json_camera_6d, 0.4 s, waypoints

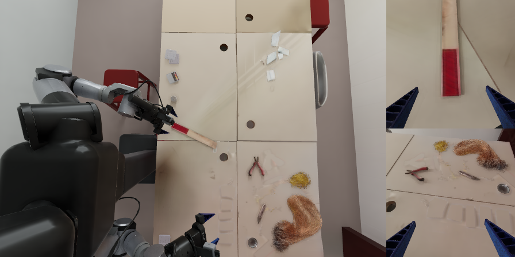R 98 437 643, 80 -8 59, 16 98 -9, 103. L -121 -24 844, 57 34 75, -44 90 -8, 103. Camera 914, 0 -8 -100
{"right": {"position": [0.098, 0.437, 0.643], "rotation": [0.577, -0.167, -0.800, 0.162, 0.983, -0.088], "gripper": 0.103}, "left": {"position": [-0.121, -0.024, 0.844], "rotation": [0.699, 0.282, -0.657, -0.437, 0.896, -0.081], "gripper": 0.103}}

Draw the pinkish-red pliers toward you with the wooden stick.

{"right": {"position": [0.098, 0.437, 0.643], "rotation": [0.577, -0.167, -0.800, 0.162, 0.983, -0.088], "gripper": 0.103}, "left": {"position": [-0.121, -0.022, 0.880], "rotation": [0.694, 0.290, -0.659, -0.445, 0.893, -0.076], "gripper": 0.063}}
